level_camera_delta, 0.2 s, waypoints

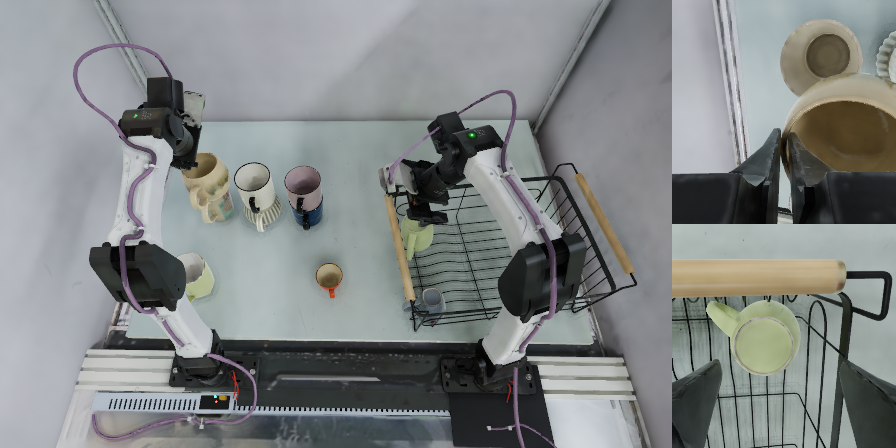R 160 775 503, -49 87 7, -13 -15 98, 84. L -360 707 578, -20 83 53, 96 27 -6, 4. Camera 966, -3 86 51, 100 3 0

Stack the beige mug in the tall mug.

R501508487493498497501 L475503503500495513496
